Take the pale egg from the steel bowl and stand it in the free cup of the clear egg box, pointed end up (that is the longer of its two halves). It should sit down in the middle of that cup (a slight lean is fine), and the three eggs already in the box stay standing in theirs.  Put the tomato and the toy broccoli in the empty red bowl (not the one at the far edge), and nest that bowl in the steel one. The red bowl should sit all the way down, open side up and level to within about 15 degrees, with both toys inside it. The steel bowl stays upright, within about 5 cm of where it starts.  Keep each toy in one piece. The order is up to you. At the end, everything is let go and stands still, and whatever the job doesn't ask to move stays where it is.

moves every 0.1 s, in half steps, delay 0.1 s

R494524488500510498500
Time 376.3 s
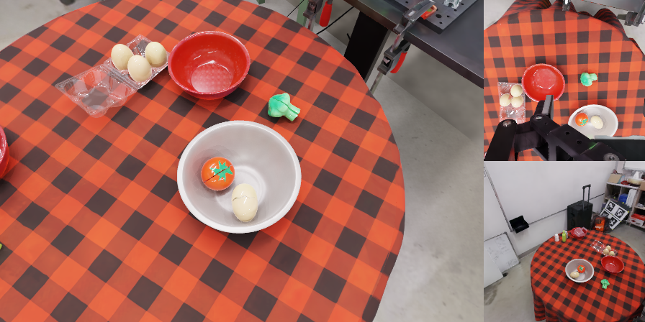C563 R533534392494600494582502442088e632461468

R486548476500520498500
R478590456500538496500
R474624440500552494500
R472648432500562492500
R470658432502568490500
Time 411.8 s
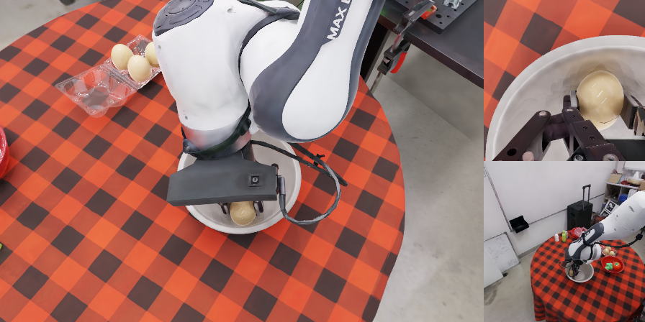C563 R501643299519594472402521503044e546498372

R502498500500500500460
R496470508
R492442514
R494390516500498500490
R500348518502496502490
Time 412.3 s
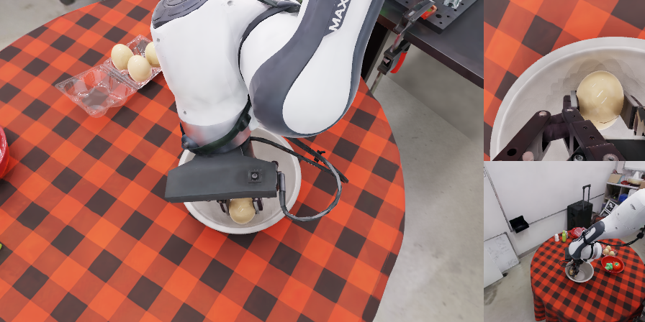C563 R499638299518594471402520503044e549492374

R546354544520478514490
R590376574536462530490
R635424601554448540490
R661460613564442548490
R661482619568438548490
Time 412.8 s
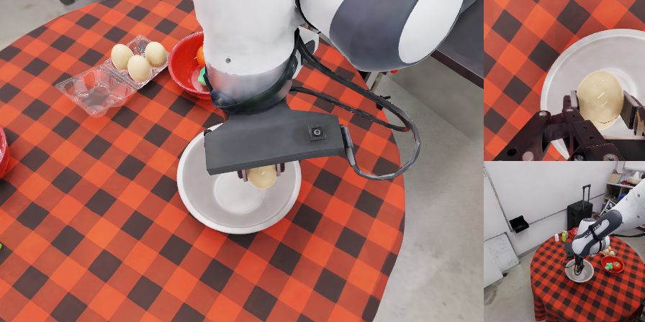C563 R513618310506600494402505481044e567475376

R651490619570434546490
R629506607568438540490
R609520597568442534490
R558560562548462524490
R510602528528480518490
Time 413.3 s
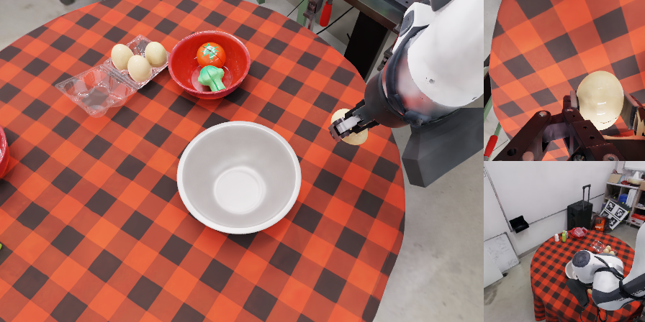C563 R545622330480592532417502444044e594471370

R472616506514492514490
R456620490508496512490
R460598476502498508490
R470578466500500506490
R478548464
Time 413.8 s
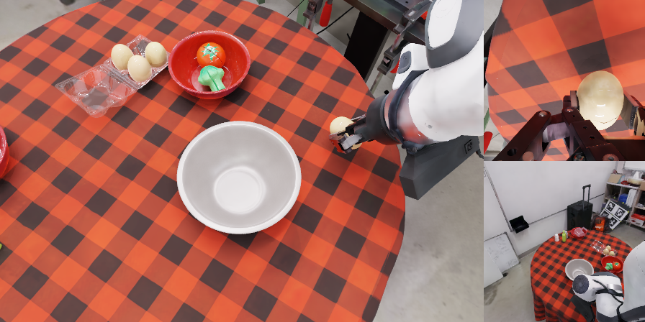C563 R544640335475589538419503441044e598482362

R482526466
R486514470498500504514
R488508474498500504513
R488508474498500504513
R488508474498500504507
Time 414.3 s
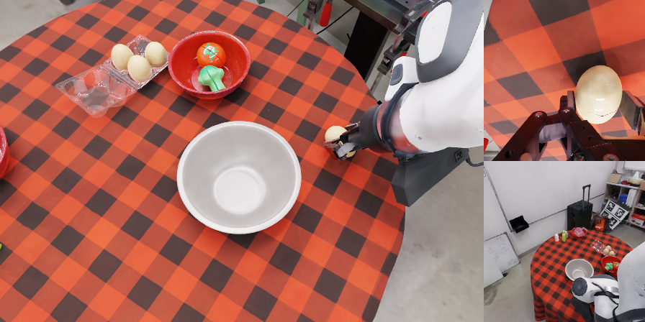C563 R543642335475589538419503441057e598486360

R488508474
R488508474
R488508474
R488508478
R490508484
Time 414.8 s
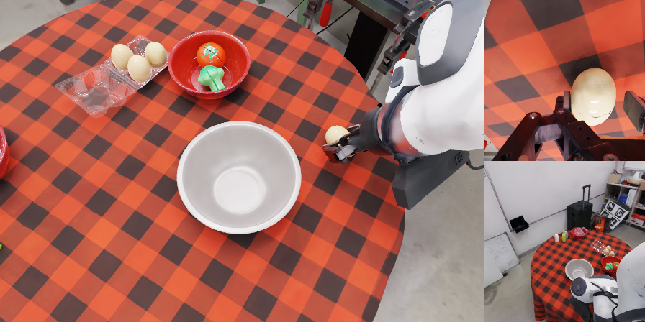C563 R543643333474589537419501441057e598487359

R492506492
R494502498
R496498502
R498496502
R500494504
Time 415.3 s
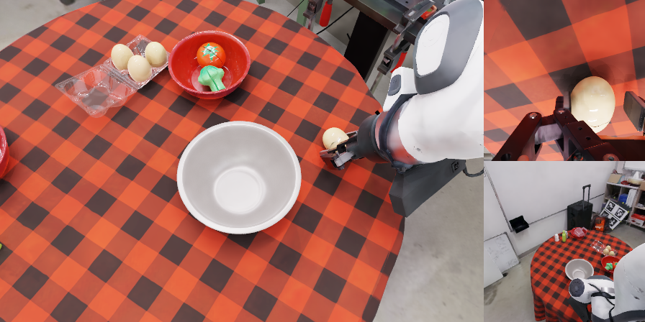C563 R542644331473589537419501441057e598489358

R500494504
R500494504
R500494504
R500494504
R500494502
R502494502
R502494500
R502496500
R502496500
R502480500512500508519
R502466502524502518519
R506464496536502526528
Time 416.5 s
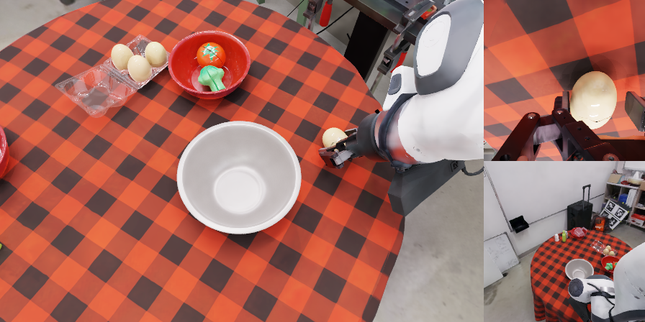C563 R541641333472586543419502442069e600489358

R510472488542502532519
R508498480544500536510
R500524474544498538500
R490550482538498534500
R482568490532496528500
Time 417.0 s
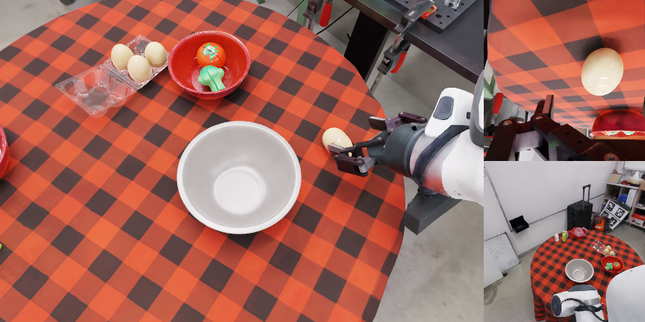C563 R545634332459565564417503444088e608497356

R476570500520496520500
R474564504510496512500
R482546504504498506500
R492530504e518540496
R498522498e518528498
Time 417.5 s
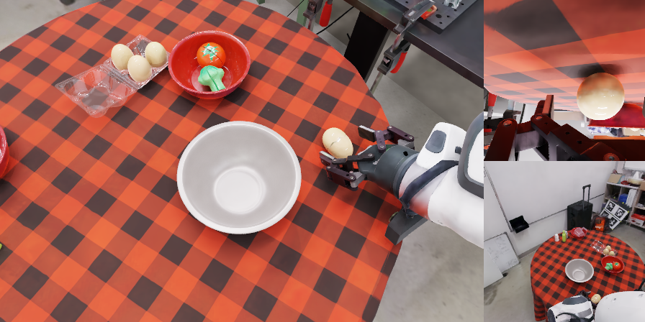C563 R542641334453555569417501444088e611510353

R504520496
R508522498
R508524500
R506526500
R502524500
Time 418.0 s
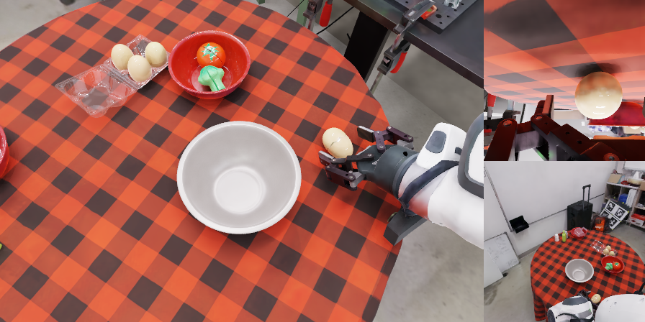C563 R542642334453555569417500445088e612511353

R500518496
R498512496
R498506494
R498502494
hold
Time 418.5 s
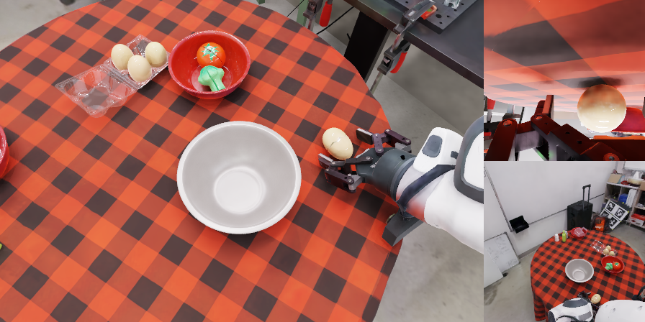C563 R542644334453555569417501444088e613514352

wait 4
R502498504
R502498504
R502498504
R502498504
R500498506500500500460
R500496506500500500460
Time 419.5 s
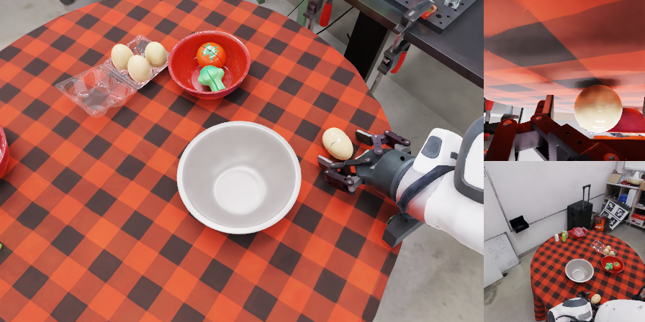C563 R542644333453555569418500443085e613514352

R500496506500500500460
R500496506500500500460
R500496504500500500460
R500496504500500500460
R500496502500500500460
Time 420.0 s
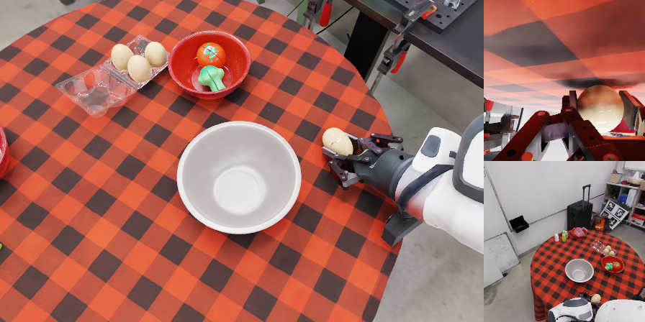C563 R542644334453555569418501443044e613514352

R500496502500500500460
R502496502500500500460
R502496500500500500460
R500466500
R500438500
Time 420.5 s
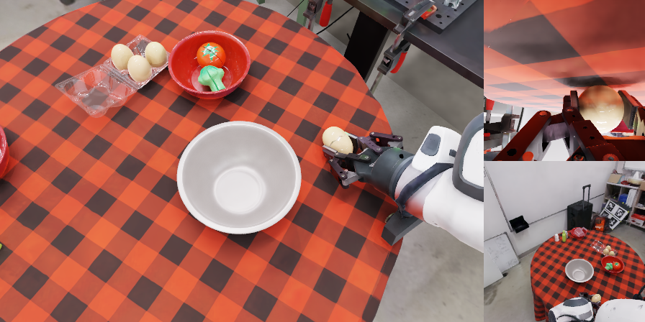C563 R542644334453555569417501444044e613511353

R498384500
R496342502502498498490
R468340528514484476490
R440356552524470452490
R406406579534458430490
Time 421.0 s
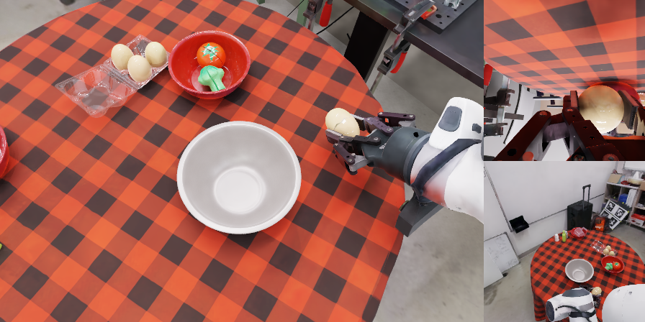C563 R537622334453556568422510438044e610497357

R379452591538450414490
R365484593537444408490
R364498589535440404490
R370500581533436404490
R374498575531434404490
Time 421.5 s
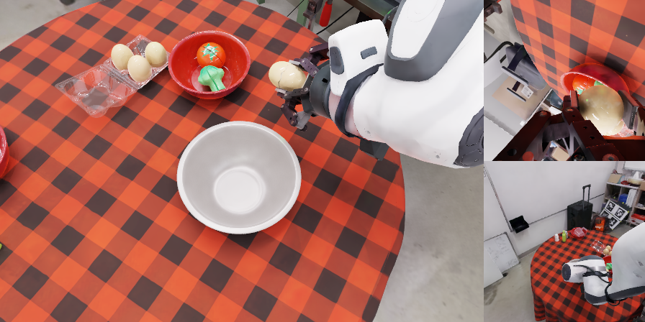C563 R512616353464563568469561427044e591483362

R374496569529430406490
R372496569527428408490
R370496569523426408490
R366496567521426408490
R360498565518424410490
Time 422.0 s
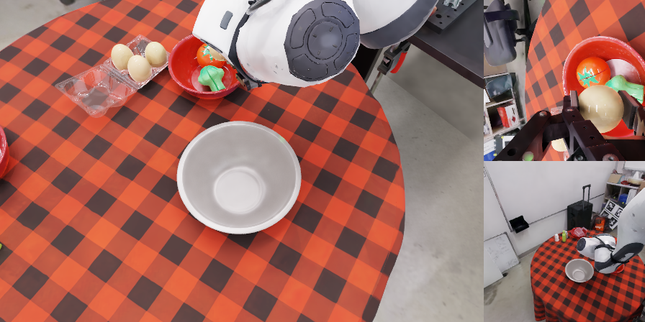C563 R488616369476571566543569442044e568479371

R354498563518424410490
R352500563516422412490
R350504563514420412490
R348510567514420414490
R344518569514418414490
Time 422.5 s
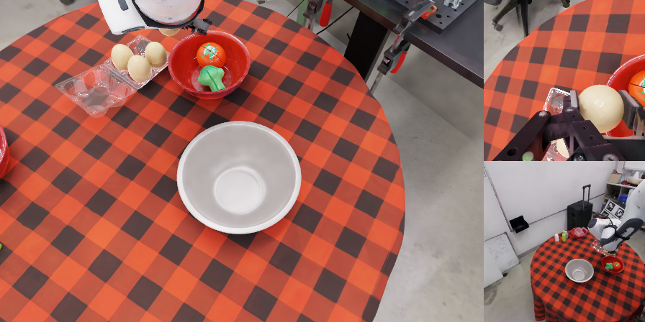C563 R462614384487578561594530482044e548481383

R374552549512438434490
R402582529510456454490
R448580508510476474490
R482564494510488486490
R494540488510494494490
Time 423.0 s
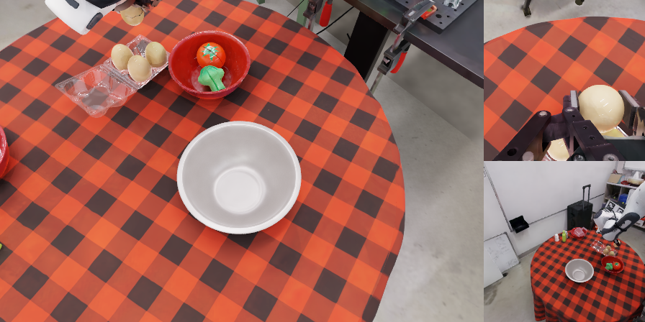C563 R447621392493580559599501510044e535489390

R494520490508498496490
R490510496508498498490
R490508500508500498490
R492510502508500498490
R492512502508500498490
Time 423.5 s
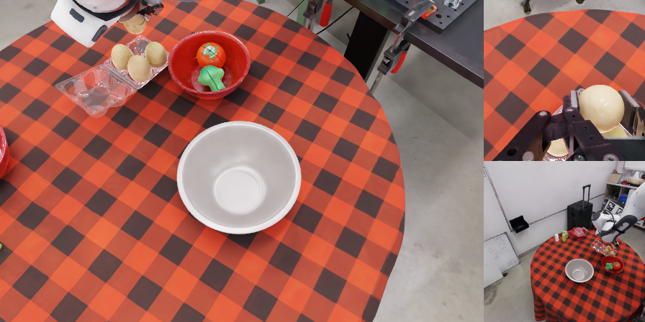C563 R447622391493580560599500512044e534492389

R492512500506500500490
R492512498
R494508498
R494502500
R496498500
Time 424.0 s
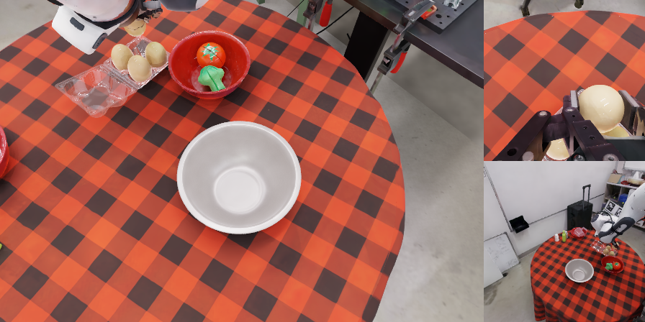C563 R446624391493578562599499512044e534494388

R498496502
R500496504
R502496504
R502496504
R504498502
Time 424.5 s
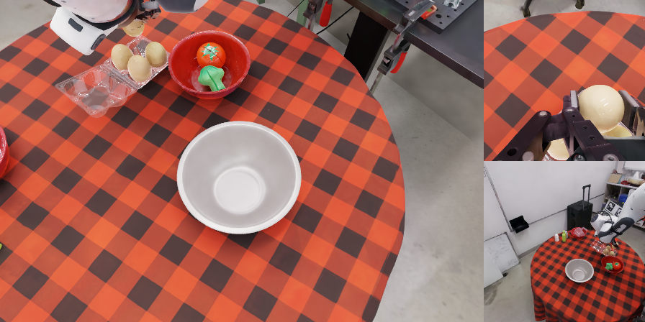C563 R446624391493578562599499512044e533495388

R504498500
R504498500
R504498500
R504498500
R504498502
R498518502
R492538502502502500490
R492554502
R490566502
R486566498
R482562494
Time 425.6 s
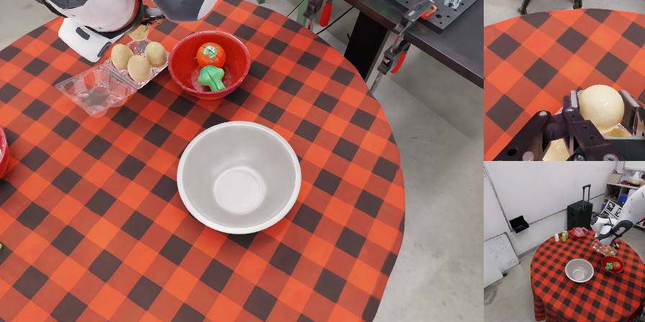C563 R447630392494577564599498511044e533498387

R484544494
R490530494
R490520494
R488514494
R488514494
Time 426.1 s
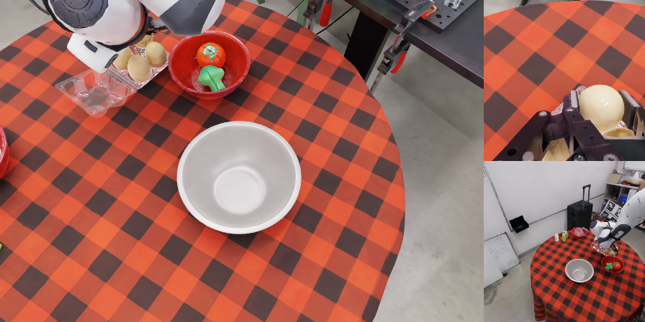C563 R448634392494576564599498511044e532502386

R488514494
R490512496
R492512498
R492508498
R494506498
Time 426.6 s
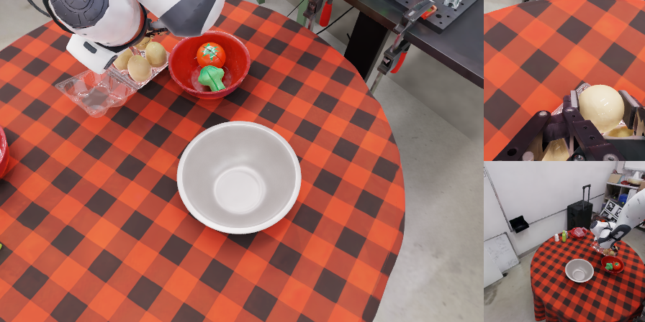C563 R447635392493577563599499511044e531503386

R498502498
hold
hold
hold
R504500498
R504500498
R504500498
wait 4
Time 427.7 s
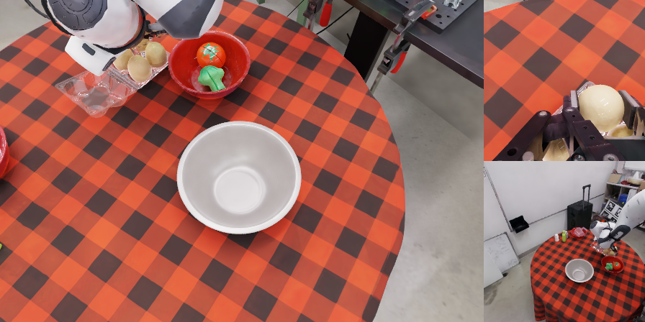C563 R446636392493577563599500511044e531504386

R502498502500500498514
R502496502500500498511
R502496500500500498511
R502496500500500498505
R502470500
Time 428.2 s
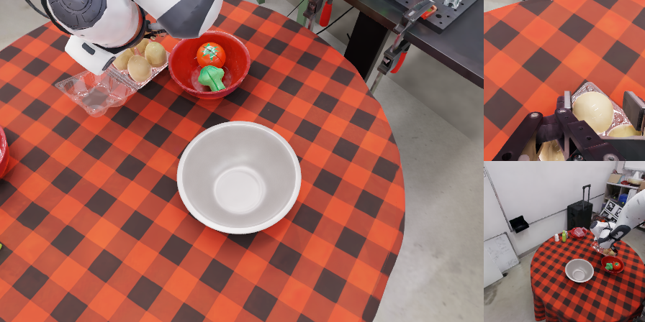C563 R446636392493578563599500511054e531503387

R502442500
R508398490494498494500
R518360480486496488500
R550384442460490468488
R578420410438484450488
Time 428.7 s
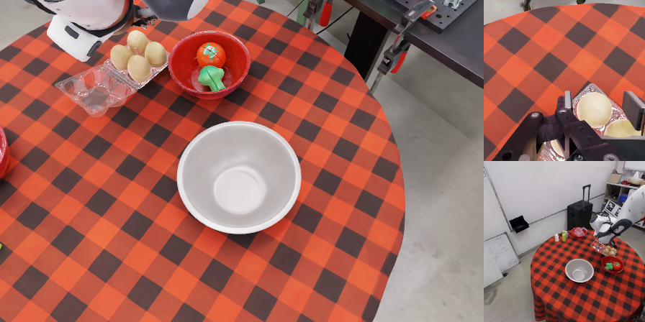C563 R445622386496582557599496513052e532496391

R595456393422478442481
R597480389416474442490
R578512416434478456489
R558538440452482470500
R544540472474488486500
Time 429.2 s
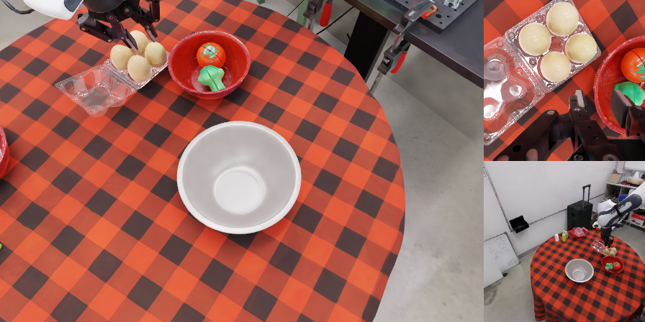C563 R458617367523596515591474531030e530485403

R536536488486492494500
R526526496494494498500
R518516500
R510510502
R508510504
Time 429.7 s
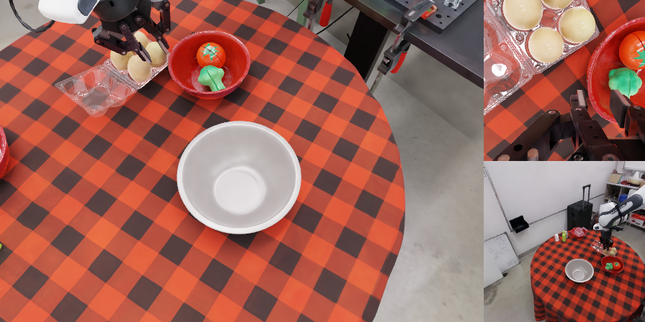C563 R462621364526596510589473535030e529486406

R508510506
R506508506
R506504506
R502500504
R500496504
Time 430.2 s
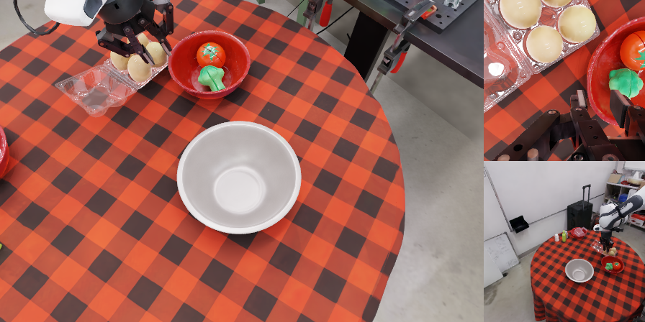C563 R463622365525596509589473536030e529486406

R500496502
R500494502
R500494502
R500496500
hold
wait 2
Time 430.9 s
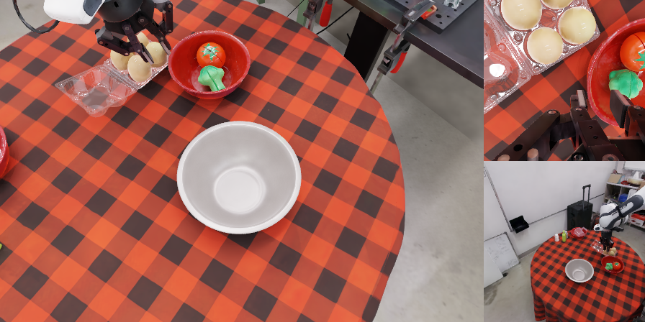C563 R462622365525596509589473536030e529486406

hold
hold
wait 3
R500520500
R500540500
R508566500
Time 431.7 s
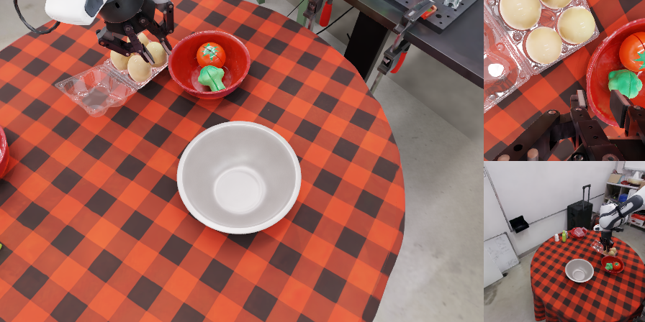C563 R463622365525596510589473536030e528487405

R512592500
R512594500
R508586500
R502558500
R498536500
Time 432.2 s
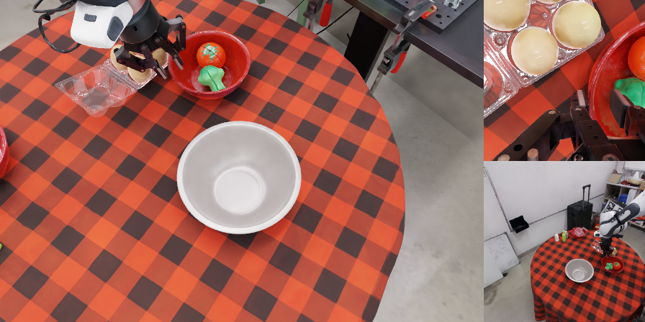C563 R467635366526596510589472536030e527491404

R494518498
R494512498
R496512498
R498512498
R498512498502500502470
R498514498502500502470
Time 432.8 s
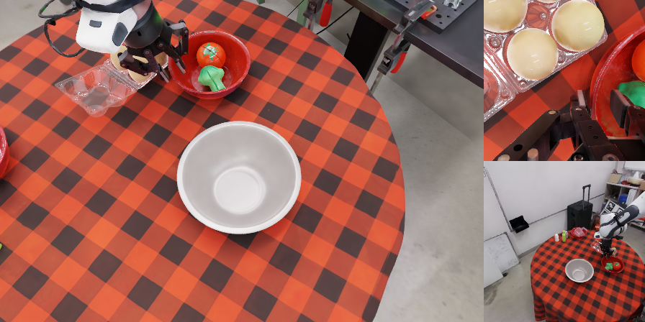C563 R467636367526596510589473536028e526492404

R498512498502500504472
R496512500500500504482
R498512500500500502492
R498512500500500502493
R498512500500500502493
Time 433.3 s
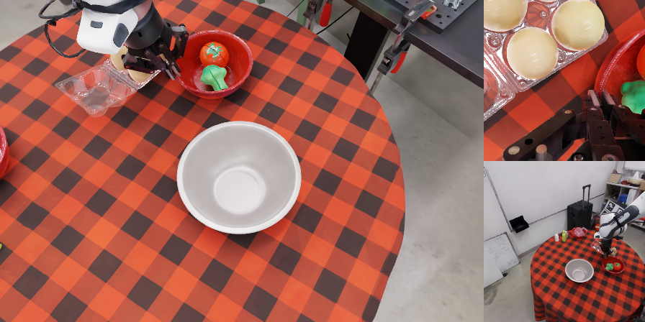C563 R467636366525596510589473536007e526492404

R498512500500500502493
R498486500
R498462500
R498414498
R502366496502502500493
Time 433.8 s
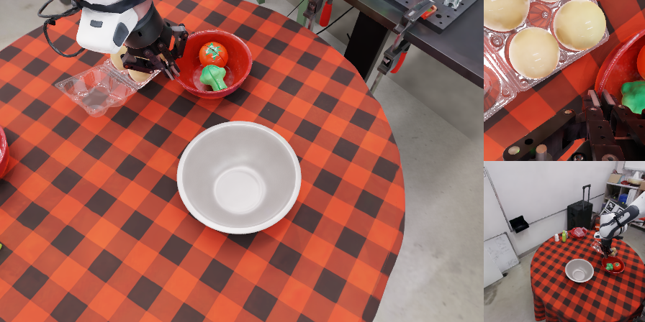C563 R466635366524597509589474537007e528489404

R516332468502514502493
R532316442504528502493
R555350396502544504493
R569392362502558506493
R579440340502566506493
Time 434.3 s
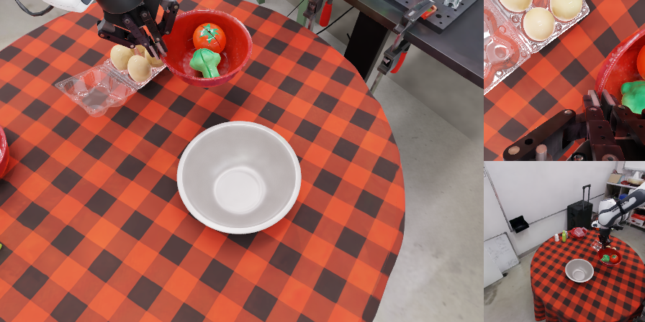C563 R467609352519598505596481520007e536478403

R577472332502570506493
R565488336500570506493
R553494346498568506493
R527510380498554504493
R505528408498542502493
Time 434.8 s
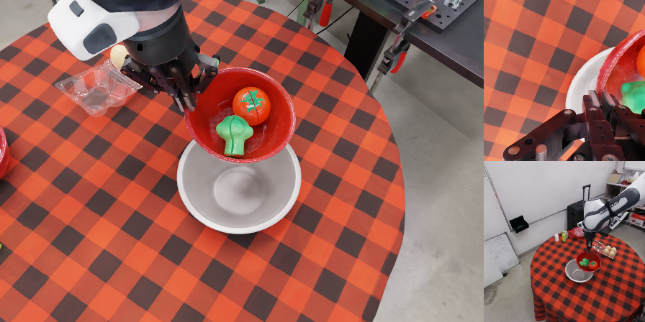C563 R482606322514599498597486480007e543476393

R490526448498526500493
R488518476498516498493
R488506490498510496493
R488496490498506496493
R490492486498506496493
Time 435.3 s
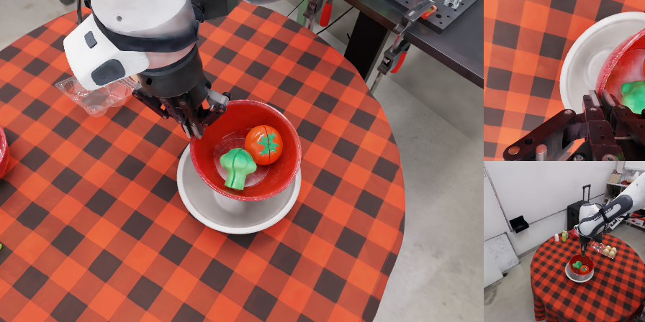C563 R482611318512599497595487471007e543478389

R492490486
R492492486
R494492486
R494494488
R498496492
